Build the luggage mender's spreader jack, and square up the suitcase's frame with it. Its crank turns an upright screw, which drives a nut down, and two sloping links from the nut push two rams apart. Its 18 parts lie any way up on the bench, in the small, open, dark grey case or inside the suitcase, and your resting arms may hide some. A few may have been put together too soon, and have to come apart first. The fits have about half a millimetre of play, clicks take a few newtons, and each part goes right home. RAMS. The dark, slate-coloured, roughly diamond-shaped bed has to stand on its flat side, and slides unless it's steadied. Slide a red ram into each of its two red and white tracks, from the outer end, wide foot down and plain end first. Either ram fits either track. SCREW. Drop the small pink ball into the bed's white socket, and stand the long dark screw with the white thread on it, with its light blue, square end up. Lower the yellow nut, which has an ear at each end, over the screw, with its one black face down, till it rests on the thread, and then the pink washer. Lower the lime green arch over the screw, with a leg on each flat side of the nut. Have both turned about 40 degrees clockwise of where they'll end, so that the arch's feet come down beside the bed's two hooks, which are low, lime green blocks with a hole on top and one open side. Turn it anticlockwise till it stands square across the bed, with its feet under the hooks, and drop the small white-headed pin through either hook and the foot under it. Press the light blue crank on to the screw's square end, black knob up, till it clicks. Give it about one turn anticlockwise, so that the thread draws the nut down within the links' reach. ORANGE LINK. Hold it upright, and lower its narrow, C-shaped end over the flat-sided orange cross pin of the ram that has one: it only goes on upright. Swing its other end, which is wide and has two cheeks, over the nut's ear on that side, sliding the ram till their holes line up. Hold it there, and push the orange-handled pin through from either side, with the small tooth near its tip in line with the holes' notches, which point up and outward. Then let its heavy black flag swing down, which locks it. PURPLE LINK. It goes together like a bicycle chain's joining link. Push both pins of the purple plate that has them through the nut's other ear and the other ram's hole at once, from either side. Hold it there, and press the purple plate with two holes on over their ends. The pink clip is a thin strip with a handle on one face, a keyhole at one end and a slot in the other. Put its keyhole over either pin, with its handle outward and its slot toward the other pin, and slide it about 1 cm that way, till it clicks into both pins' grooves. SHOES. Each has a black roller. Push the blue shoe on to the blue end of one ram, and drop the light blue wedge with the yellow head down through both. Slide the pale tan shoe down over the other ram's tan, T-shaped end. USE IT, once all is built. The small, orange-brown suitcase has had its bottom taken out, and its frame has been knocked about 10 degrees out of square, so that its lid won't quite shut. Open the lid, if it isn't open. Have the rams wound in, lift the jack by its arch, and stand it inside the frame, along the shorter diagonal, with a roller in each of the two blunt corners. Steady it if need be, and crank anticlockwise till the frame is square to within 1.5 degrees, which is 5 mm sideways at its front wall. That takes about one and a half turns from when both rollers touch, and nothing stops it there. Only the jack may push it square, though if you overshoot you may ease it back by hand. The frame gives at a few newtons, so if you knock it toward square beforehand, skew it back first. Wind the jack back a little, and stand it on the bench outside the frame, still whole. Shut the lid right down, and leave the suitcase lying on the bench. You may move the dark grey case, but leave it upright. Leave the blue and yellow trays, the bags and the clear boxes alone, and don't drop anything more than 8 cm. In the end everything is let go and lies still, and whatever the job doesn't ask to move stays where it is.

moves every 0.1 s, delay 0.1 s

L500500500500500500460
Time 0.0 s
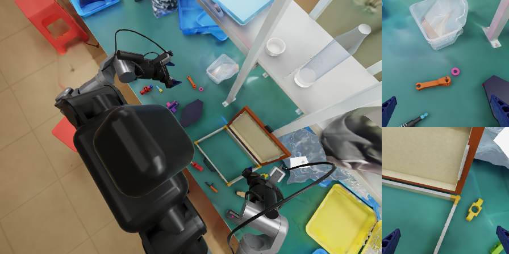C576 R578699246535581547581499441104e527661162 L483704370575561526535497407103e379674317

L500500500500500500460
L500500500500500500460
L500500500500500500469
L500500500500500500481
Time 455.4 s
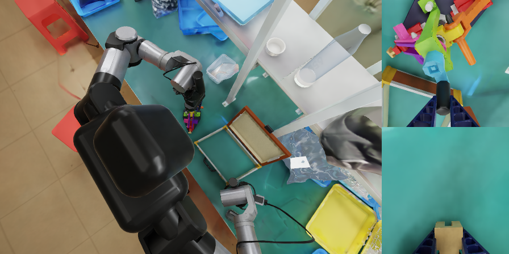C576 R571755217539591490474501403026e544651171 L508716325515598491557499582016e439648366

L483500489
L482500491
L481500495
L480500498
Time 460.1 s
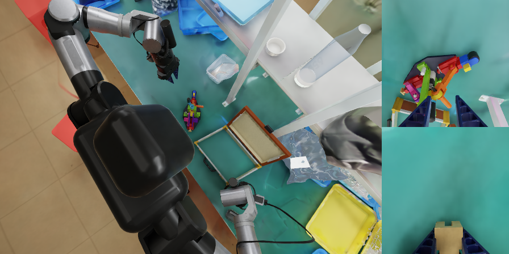C576 R571755217539591490474501403026e544651171 L477702362515598490558500582028e403615364

L488497517
L490498514
L489498513
L488498514
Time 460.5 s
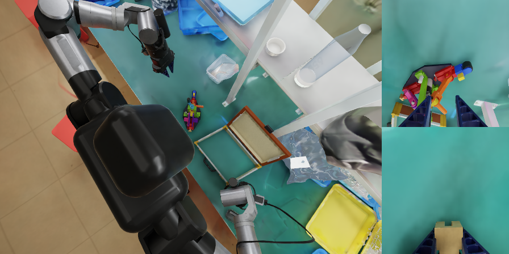C576 R571755217539591490474501403026e544651171 L472701369515598490557499582028e401609361

L491499511
L493499509
L494499508
L495499506
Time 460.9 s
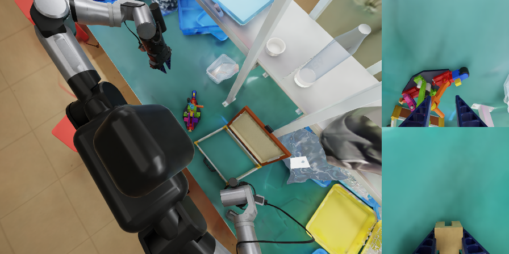C576 R571755217539591490474501403026e544651171 L469700372515598490557499582028e400607360

L495500505
L495500505
L495500505
L496499505
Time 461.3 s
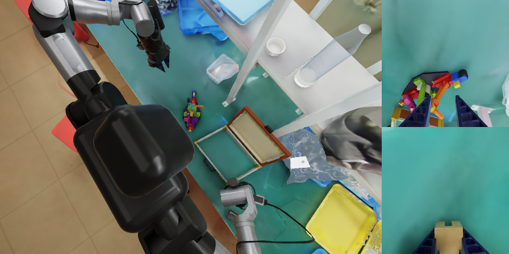C576 R571755217539591490474501403026e544651171 L468700374515598490557499582028e400606360

L497500504
L498500502
hold
hold
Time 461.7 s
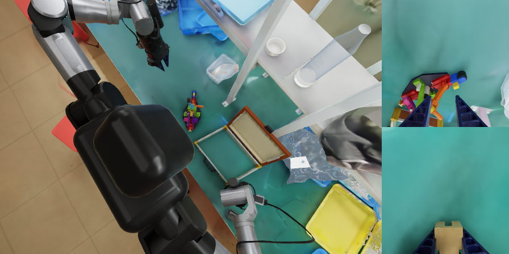C576 R571755217539591490474501403026e544650171 L467700375515598491557499582028e399605359

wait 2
R499494500
R499488500
R502484500
R504483502
R503483501
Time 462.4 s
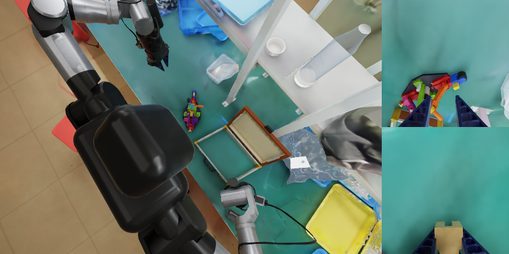C576 R570750217539592490474500403026e545647170 L467700375515598491557499582028e399605359

R503482501
R503486501
R503486501
R502485500
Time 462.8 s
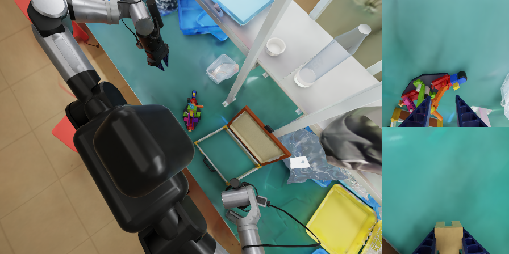C576 R570745217538592490474500403026e546643169 L467700375515598491557499582028e399605359

R503483501
R503483502
R503482501
R503482501
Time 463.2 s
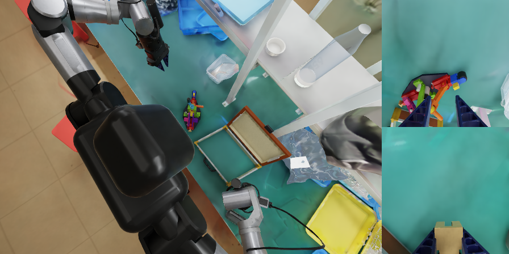C576 R570739217539592490474500403026e546639169 L467700375515598491557499582028e399605359

R503486501
R503487501
R503485501
R503483501
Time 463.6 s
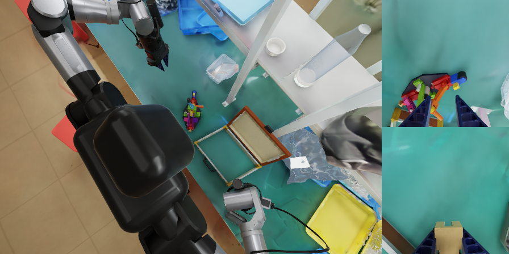C576 R570734217538592490474500403026e546635168 L467700375515598491557499582028e399605359

R503482501
R502482501
R503482501
R503487501
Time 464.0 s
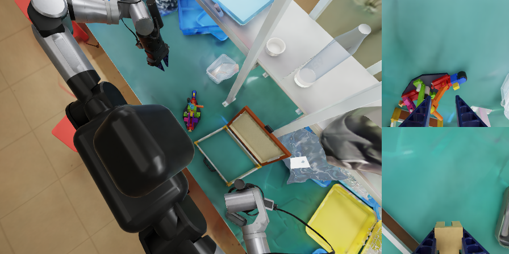C576 R570728217538592490474500403026e546631167 L467700375515598491557499582028e399605359

R503493501
R502497501
R502497500
R502497500
R501498500
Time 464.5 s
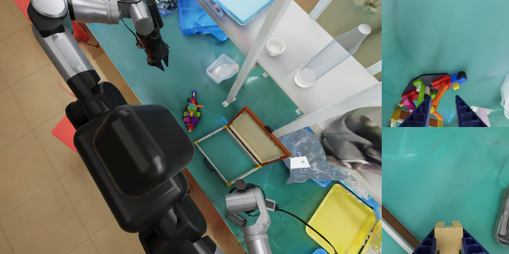C576 R571727217539592490474501403026e546629167 L467700375515598491557499582028e399605359

hold
hold
R499501504500499500490e501503501
R494507516502496502490e504510505
R486514534505491505490e507520512
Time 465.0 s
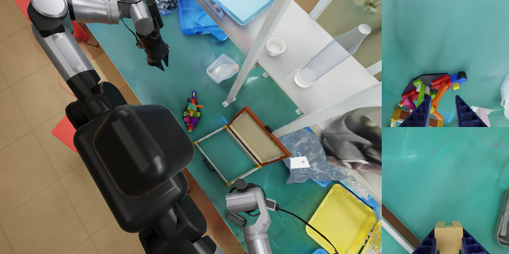C576 R570727220539592492476501403026e548632169 L467700375515598491557499582028e399605359

R480519551506486506490e511527520
R472521566507480507490e514533530
R463520578508475507490e516535540
R455516585508471506490e516534550
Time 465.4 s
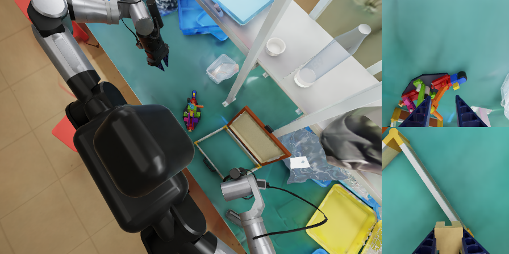C576 R559735246529595510503510401026e552643181 L467700375515598491557499582028e399605359

R445512588507466505490e514531561
R438508587506462502490e511524569
R434504580505460499490e506516575
R431501569504458496490e500508577
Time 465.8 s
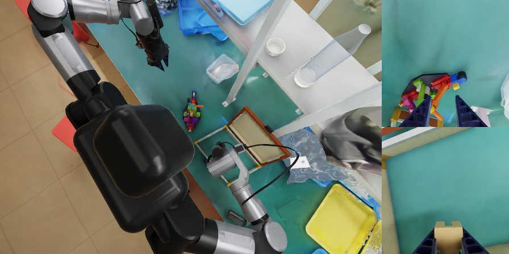C576 R534738281514594531553519417026e556653207 L467700375515598491557499582028e399605359

R433500557503458494490e494501576
R437501545502460491490e488495572
R446502533501464489490e484491565
R455503522500468489490e482490554
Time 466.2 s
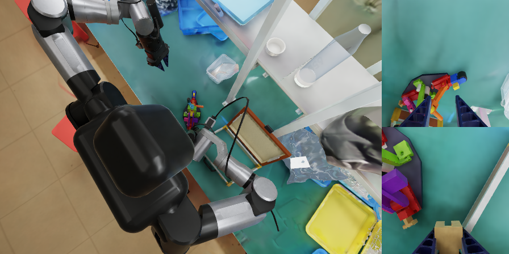C576 R508738301504592539591512461026e553653234 L467700375515598491557499582028e399605359

R466504515500473490490e482490543
R476504510501480492490e485491531
R487503505500488495490e491494518
R495502501500495498490e496498507
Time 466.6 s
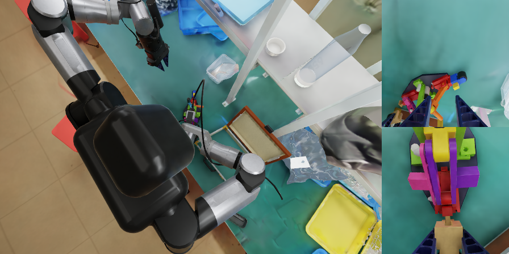C576 R498739306503591541599501489026e548649248 L467700375515598491557499582028e399605359

R499502500
R499502499
hold
hold
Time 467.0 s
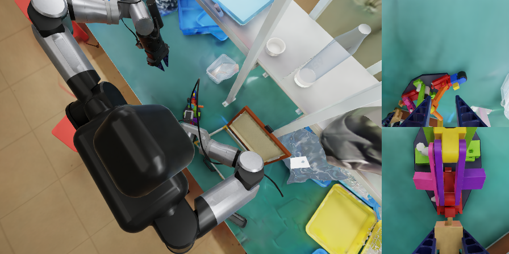C576 R498739306503591541600501490026e547649250 L467700375515598491557499582028e399605359

R500505499500500500508
R501509499
R501509499
R501508499501500499500
R500509499
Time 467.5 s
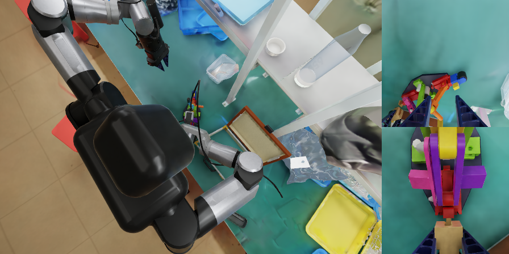C576 R499742306504591542600501490026e547651249 L467700375515598491557499582028e399605359

R500510497
R501506499
R500505500e499509495
R499506500e499511494
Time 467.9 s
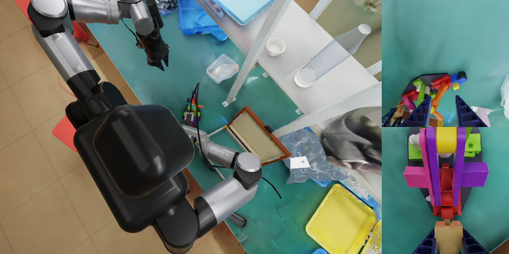C576 R499745305504591542600500491026e546653248 L467700375515598491557499582028e399605359

R500504500
R500503501
R500504501
R499504501
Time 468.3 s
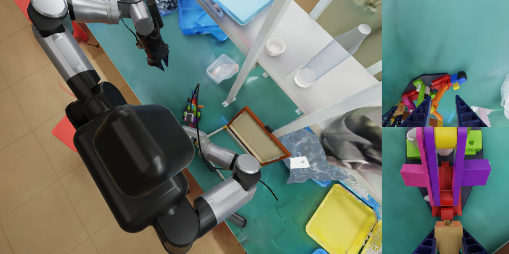C576 R499746306504591542600500490026e546655247 L467700375515598491557499582028e399605359

R499504500
R499504500
R500505500e499508495
R499504500e499509494
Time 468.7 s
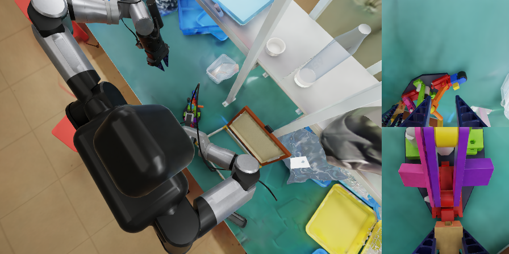C576 R499748305504591542600500491026e545656247 L467700375515598491557499582028e399605359

R500503500
R500503500
R500504500
R500504500
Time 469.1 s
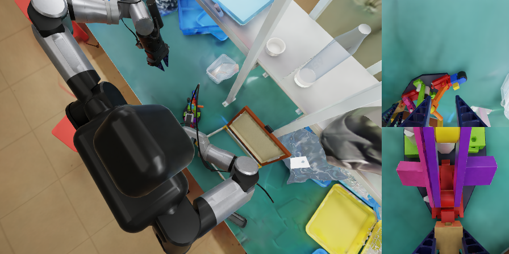C576 R499749306504591542600500490026e545658246 L467700375515598491557499582028e399605359

R499504500
R499504500
R499505500
R499504500e499507495
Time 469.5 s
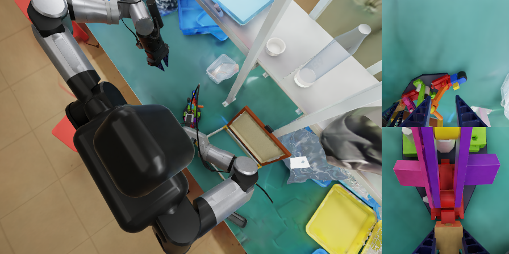C576 R499751306504591542599500490026e545659245 L467700375515598491557499582028e399605359

R499502500e499506495
hold
hold
hold
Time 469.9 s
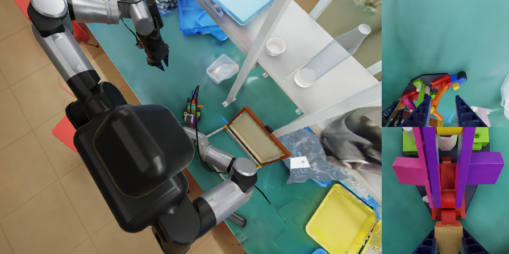C576 R498751305504591542600500490026e544661244 L467700375515598491557499582028e399605359

R500500500500500500514
R500500500500500500510
R500500500500500500505
hold
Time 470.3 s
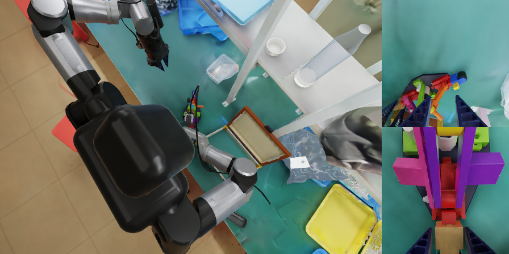C576 R498751306504591542600500490036e544661244 L467700375515598491557499582028e399605359

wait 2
R501494500
R501488500
R500484501
R499485500
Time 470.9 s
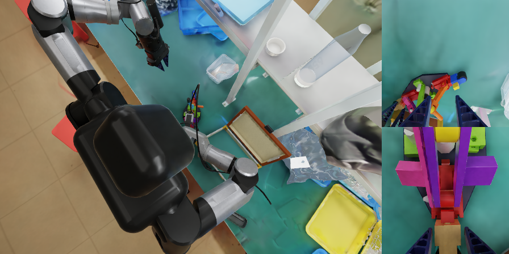C576 R499747305504591542600500490036e545659245 L467700375515598491557499582028e399605359

R500486503501500500514
R500486504501500500514
R501486505501500500508
R501486506502500500500
